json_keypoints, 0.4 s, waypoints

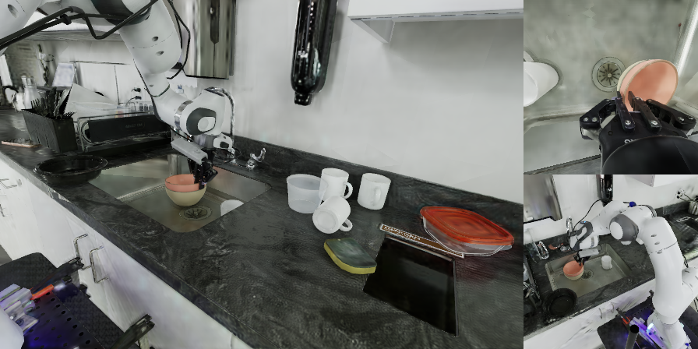R 646 195 96, 0 21 -98, 2 98 21, 20. Camera 14 -457 493, 80 48 -36, 54 -84 8
{"arm": {"points": [646.0, 170.1, 213.6, 645.3, 175.5, 92.0, 646.2, 214.6, 100.3]}}

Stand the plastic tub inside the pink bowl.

{"arm": {"points": [645.0, 165.3, 250.3, 644.5, 169.9, 128.7, 645.2, 209.4, 136.8]}}
